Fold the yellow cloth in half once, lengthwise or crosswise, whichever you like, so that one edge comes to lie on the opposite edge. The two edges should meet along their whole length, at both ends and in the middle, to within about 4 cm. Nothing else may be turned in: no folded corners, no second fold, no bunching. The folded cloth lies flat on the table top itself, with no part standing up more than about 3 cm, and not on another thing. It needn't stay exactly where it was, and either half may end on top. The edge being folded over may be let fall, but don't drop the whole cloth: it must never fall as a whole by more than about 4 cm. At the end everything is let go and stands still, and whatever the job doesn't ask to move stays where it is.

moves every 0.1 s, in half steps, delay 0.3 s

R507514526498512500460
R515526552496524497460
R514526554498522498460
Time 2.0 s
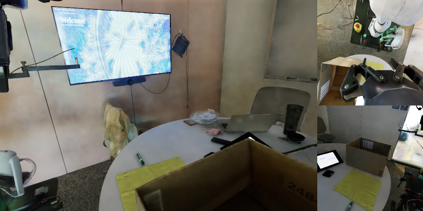C518 R438509311475597499437485576087e342450274

R518536567496528497468
R521542573496534497477
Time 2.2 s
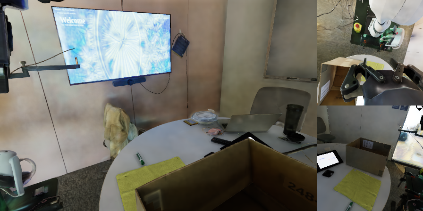C518 R438510313475597500440485579076e343450275

R521540571497534495486
R523546574497536495495
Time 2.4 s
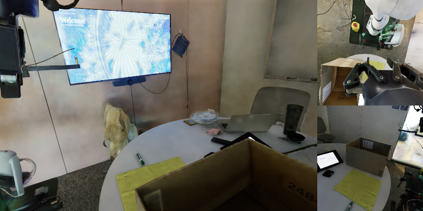C518 R439512316476597500443486581063e344449276

R523550574497538495500
R523550572497538495500
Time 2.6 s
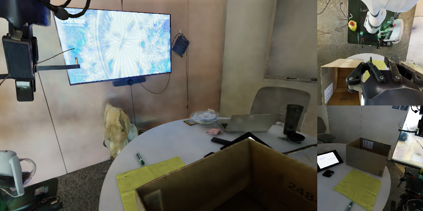C518 R440515322476597501449487585046e345448277

R523556570496540497500
R523560572496542497500
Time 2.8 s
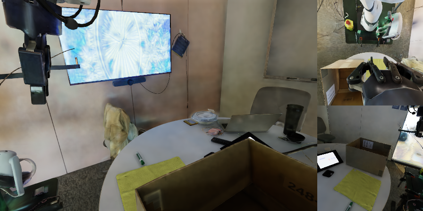C518 R441518327478597501456489589044e347447279

R524558568496540497500
R522562565497540495500
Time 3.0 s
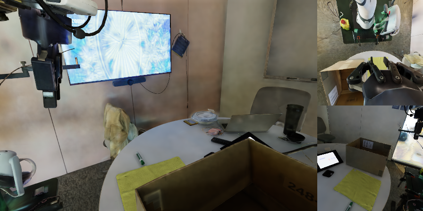C518 R443522332479598502464490593044e348446281

R522566565495542495500
R521564561497540495500
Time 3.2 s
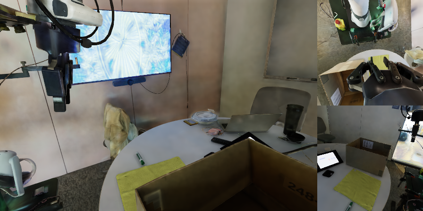C518 R444527339480598503475492596044e351444284

R519568559496540497500
R521572559496542497500
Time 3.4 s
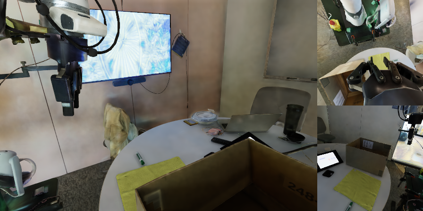C518 R446532344482598504484493598044e353443286

R520570555496540497500
R520576555496540497500
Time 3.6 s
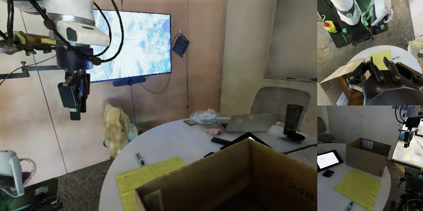C518 R447536347483598504491494599044e355443288

R518580552496542497500
R517576548496540497500
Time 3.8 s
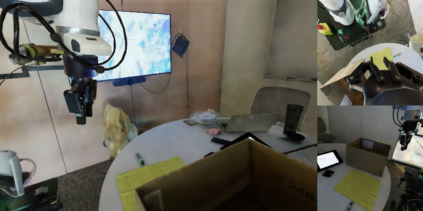C518 R448541351484599505500495600044e358442290

R516580546496540497500
R516582546497542495500
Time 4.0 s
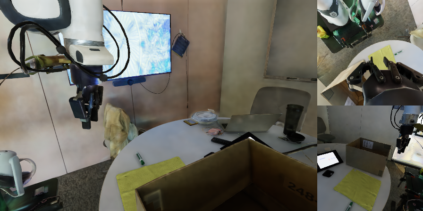C518 R449548356486599505512497599044e362441293

R514580543497540495500
R514584541496540497500
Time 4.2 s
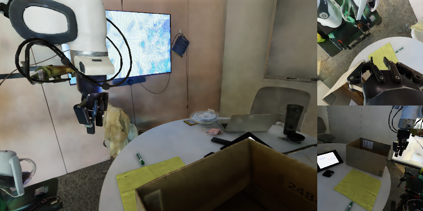C518 R450552359487599505518498598044e365440295

R515588539496542497500
R516584536498540498500
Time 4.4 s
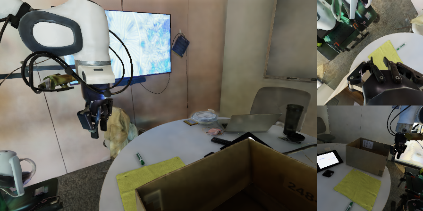C518 R451558362489599505528498596044e369440298

R514590531496540497500
R515592527494540497500
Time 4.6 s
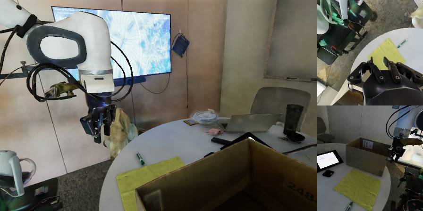C518 R452564365490599505537499593044e374440301

R514588525494536497500
R514592525494536497500
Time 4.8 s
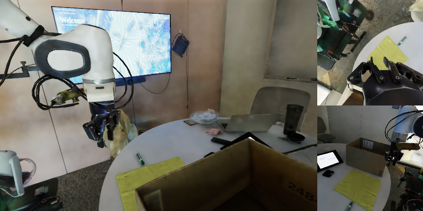C518 R452572368491599506548499588044e380440304

R514594525495538495500
R514590525497538495500
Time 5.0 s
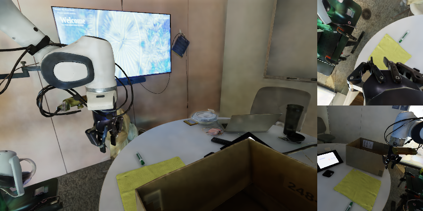C518 R453577370493600505554500584044e385440306

R512594525496538497500
R511596527496540497500
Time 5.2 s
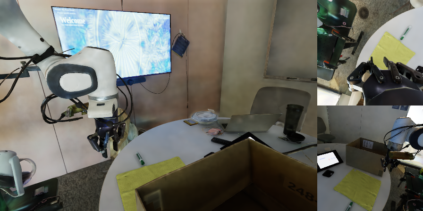C518 R453583371494600504561500579044e391442309

R513590527496538497500
R513594527498538498500
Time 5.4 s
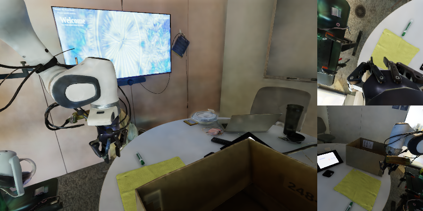C518 R454590372496600503568501573044e397443311

R514598525498538498500
R512594521496536497500
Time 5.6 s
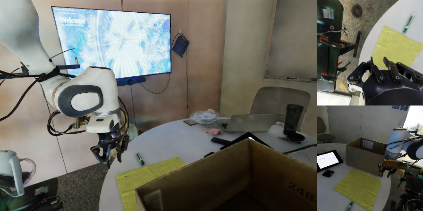C518 R454596373497600502575501566044e403446313

R513598519496530497500
R513600519497524495500
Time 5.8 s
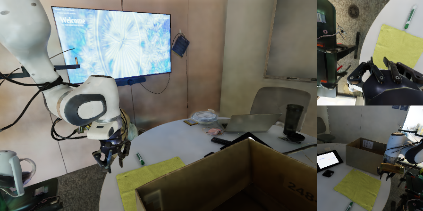C518 R454603374498600502581501559044e409449317

R515598519499520496500
R513574515499514496500
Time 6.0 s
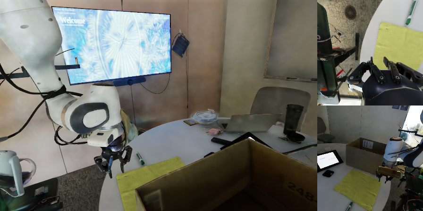C518 R454610375498600501586501552044e414453321

R514566513500508498500
R514556511
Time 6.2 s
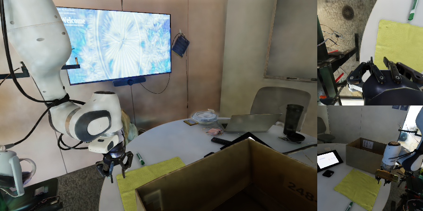C518 R454618376499600500589501546044e418458327

R515550509
R513544509
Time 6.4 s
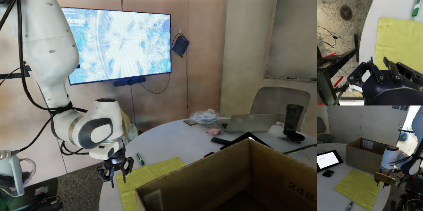C518 R454623376499600500590501544044e420461330

R511538508
R511532508
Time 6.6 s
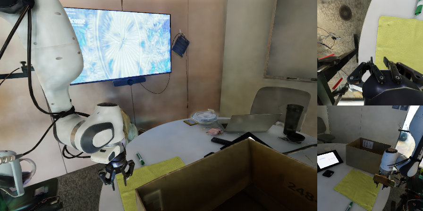C518 R454627376499600500590501543044e423464333

R511526508
R511524508
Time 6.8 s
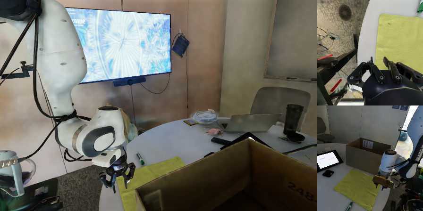C518 R455629376498600500590502543044e424466334

R511524508
R509524508
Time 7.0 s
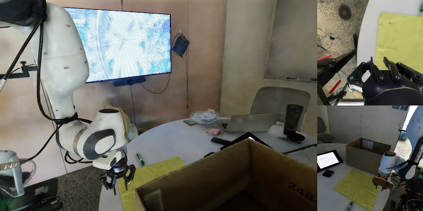C518 R455632376498600500590502543044e425468335

R509518506
R509512506
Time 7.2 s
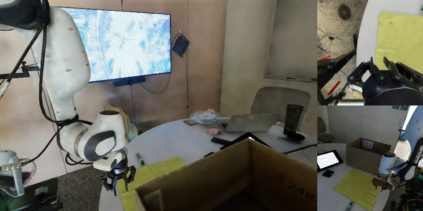C518 R455633377498600500590502543044e425469336

R509506506
R509504506
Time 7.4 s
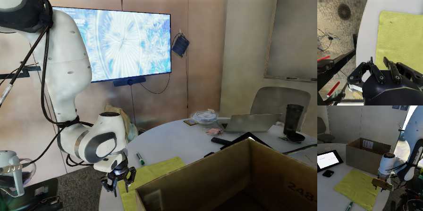C518 R455635377498600500590502543044e426470337

R507502505
R506502503
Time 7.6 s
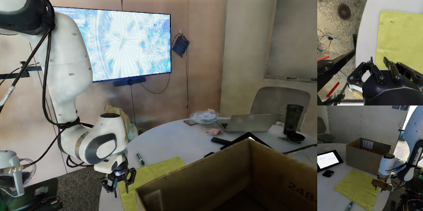C518 R455635377498600500590502543044e426471337

R504502503
hold
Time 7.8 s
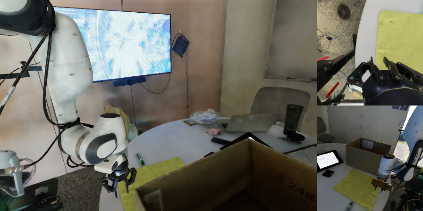C518 R455635377499600500590501543044e426471337

hold
hold
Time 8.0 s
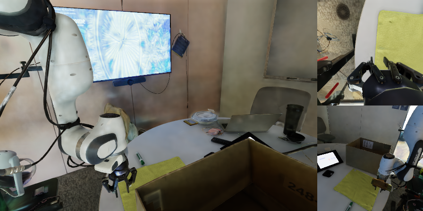C518 R456636377500600500590500543044e426471338

hold
hold
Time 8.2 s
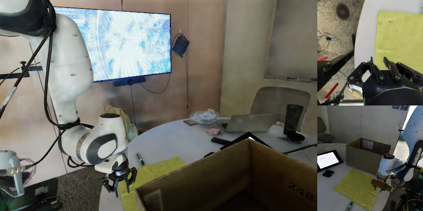C518 R456636377500600500590500543044e426472338

R500506500
R500512500
R500512500
R500516500
R500518500
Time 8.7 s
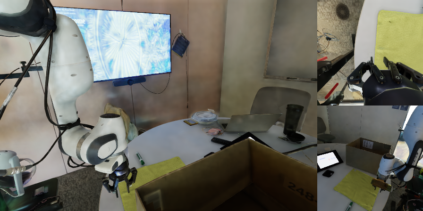C518 R456636377500600500591500543044e426472338

R502516500
R502518502
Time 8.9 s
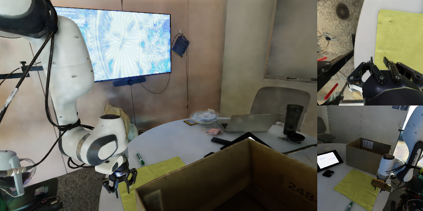C518 R456637377500600500590500543044e427473339

R502518502
R502518502
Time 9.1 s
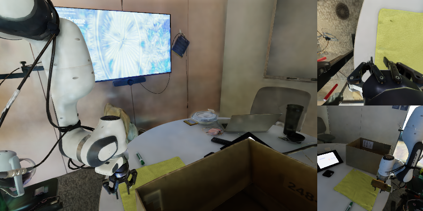C518 R456638377500600500590500543044e427474339

R500518502
R500520502
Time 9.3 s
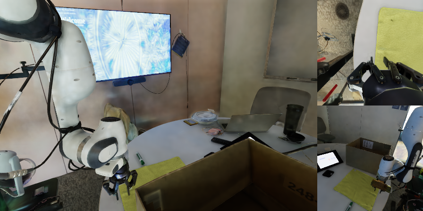C518 R456639377500600500590500543044e427475340

R500518502
R502520502
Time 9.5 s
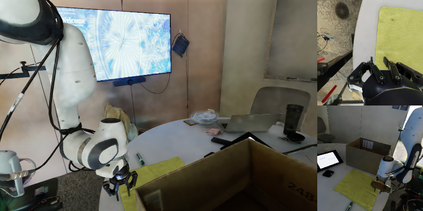C518 R456641377500600500590500543044e428476341

R502520500
R502518500
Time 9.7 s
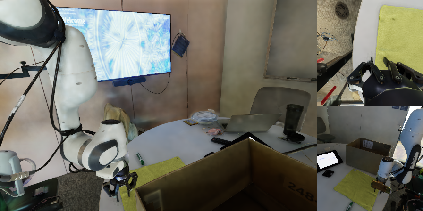C518 R456642377500600500590500543044e428477341

R502520500
R502520502
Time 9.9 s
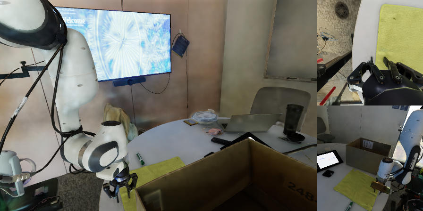C518 R456644377500600500590500543044e429478342

R500500500
hold
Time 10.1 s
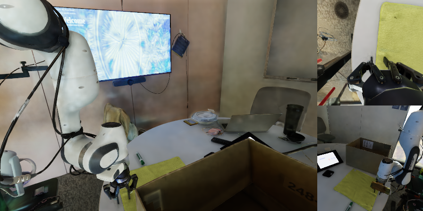C518 R456644377500600500590500543044e429479342

hold
hold
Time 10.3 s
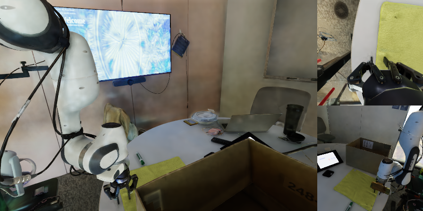C518 R456645377500600500590500543044e429479342

R500494500
R500490500
R500490500
R500490500
R498490500
R498490498
R498490498
R496492497
R496492497
R494494497
R493494497
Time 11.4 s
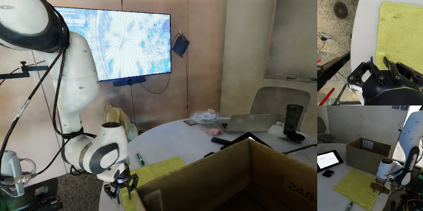C518 R457644378500600500591499542044e429479342

R493496497
R494498497
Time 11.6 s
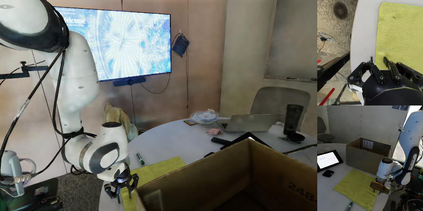C518 R457644378501600501591499542044e429479342

R496498497
hold
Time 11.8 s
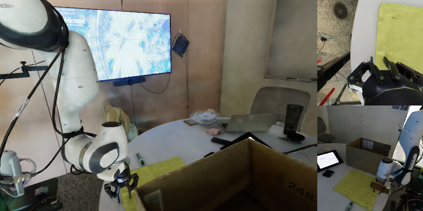C518 R457644378500600501591499542044e428479342

hold
R500500498500500500460
